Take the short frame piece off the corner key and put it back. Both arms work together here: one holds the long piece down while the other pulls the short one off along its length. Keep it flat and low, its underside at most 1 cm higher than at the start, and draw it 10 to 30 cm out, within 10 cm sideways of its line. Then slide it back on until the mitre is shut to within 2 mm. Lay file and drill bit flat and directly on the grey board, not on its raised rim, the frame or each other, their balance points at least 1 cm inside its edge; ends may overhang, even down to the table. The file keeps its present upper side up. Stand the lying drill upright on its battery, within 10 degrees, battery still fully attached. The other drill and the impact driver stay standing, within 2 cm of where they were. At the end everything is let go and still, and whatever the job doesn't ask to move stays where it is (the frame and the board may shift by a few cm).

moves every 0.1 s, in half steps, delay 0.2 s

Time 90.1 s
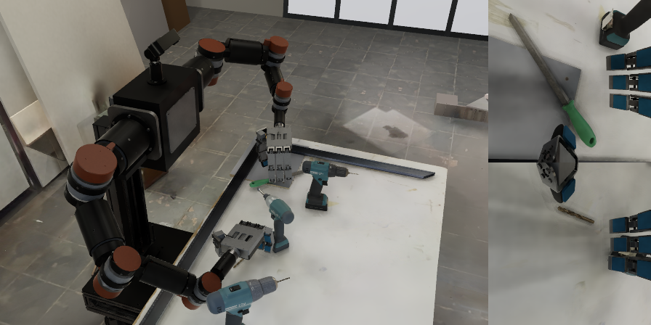C534 R500815565505600504414506450077e417765506 L532806680507600506546503411074e536737795

R497512499e496504501
hold
hold
hold
hold
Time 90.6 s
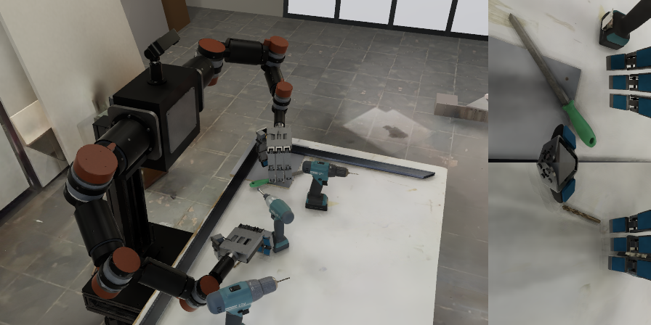C534 R499818564506600504413507451077e417767506 L532806680507600506546503411074e536737795

R498502501500500500516
R498504501500500500516
R500504500500500500508
R500504500
hold
R500504500
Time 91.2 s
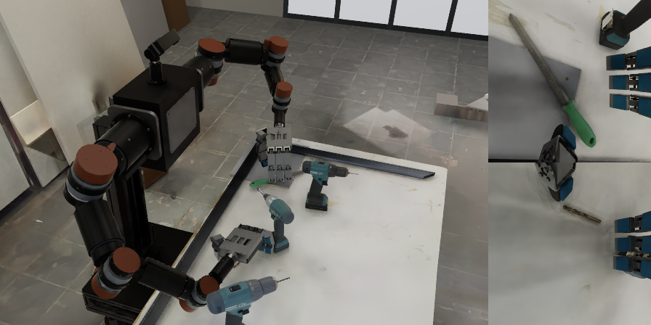C534 R499819564506600504413507451089e417767506 L532806680507600506546503411074e536737795

R500506500e496514508
R500506500e495516508
R501504502
hold
R500502500
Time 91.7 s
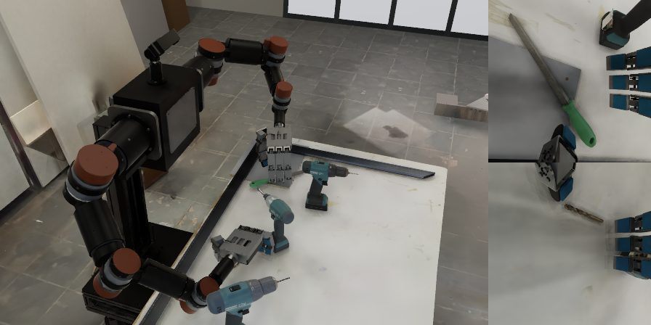C534 R499820564506600504413507451089e416769508 L532806680507600506546503411074e536737795

R500504500
R500506500
R500504500
R501502502500500500492
R501502504500500500492
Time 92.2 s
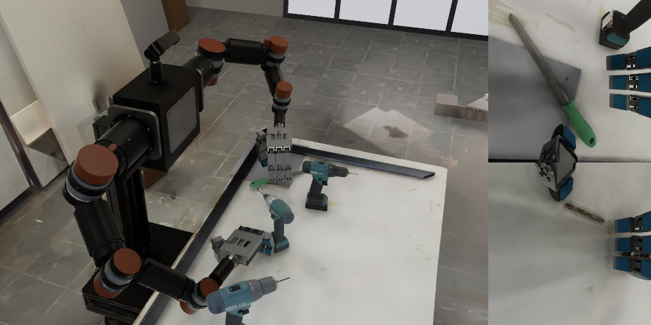C534 R499821564506600504413507451089e417769508 L532806680507600506546503411074e536737795

hold
R501502502500500500494e496512508
R503502503500500500494e498512507
R503502503
R500504500
